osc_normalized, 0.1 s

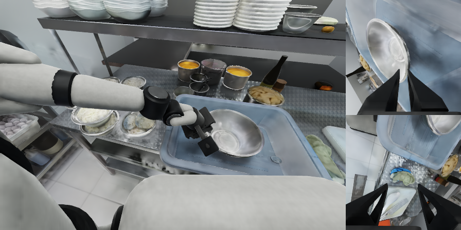R 182 -475 231, 37 8 -92, 91 17 38, 69. L 331 -66 143, 16 -57 -81, -21 78 -59, 17. Base. Camera 64 60 506, 70 0 -72, 1 -100 1

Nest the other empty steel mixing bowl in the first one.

[0.000, 0.000, 0.000, 0.000, 0.000, 0.000, -0.56, -0.003, 0.041, 0.057, 0.002, -0.003, 0.003, 0.62, 0.000, 0.000, 0.000]
